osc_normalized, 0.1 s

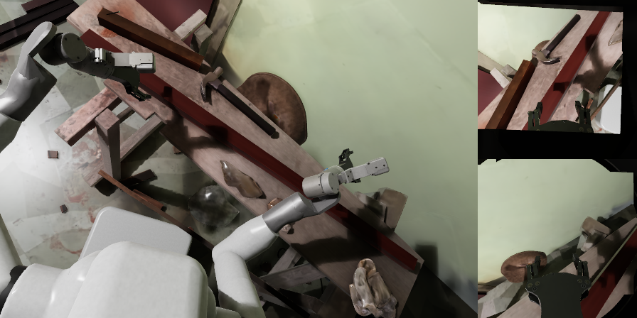R 519 -532 161, 57 -69 -45, -79 -61 -7, 72. L 539 155 118, 34 -63 -70, -93 -33 -15, 72. Camera 143 50 960, 30 -24 -92, 25 -91 32

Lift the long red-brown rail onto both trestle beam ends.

[-0.045, -0.107, 0.004, 0.061, 0.036, -0.125, -1.00, 0.012, -0.077, -0.016, 0.091, 0.024, -0.090, -1.00]
